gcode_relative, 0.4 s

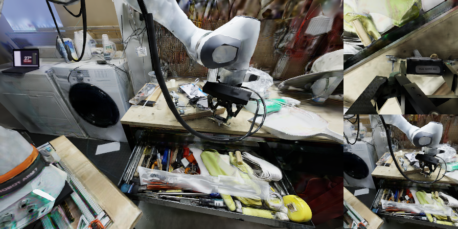R 568 -373 31, 0 0 -100, 5 100 0, 54. Camera 103 -462 372, 64 49 -60, 59 -81 -2

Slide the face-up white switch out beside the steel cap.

G91 G1 X0.7 Y2.1 Z25.9 A-0.1 B0.0 C0.2 S60.6
